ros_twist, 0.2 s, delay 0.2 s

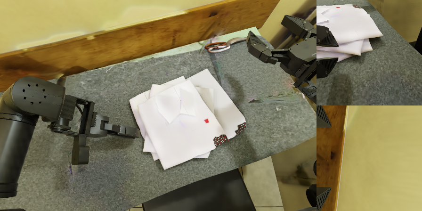R 481 -237 280, 96 13 -25, 14 -99 3, 108. L 332 194 58, -24 -67 -70, 23 66 -71, 22. Camera 204 146 718, 29 -9 -95, -29 -96 0

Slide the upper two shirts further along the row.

right_twist: {linear: {x: 0.000, y: 0.000, z: 0.000}, angular: {x: 0.00, y: 0.00, z: 0.00}}
right_gripper: {position: 0.108}
left_twist: {linear: {x: -0.002, y: 0.004, z: -0.005}, angular: {x: 0.02, y: 0.01, z: 0.01}}
left_gripper: {position: 0.021}
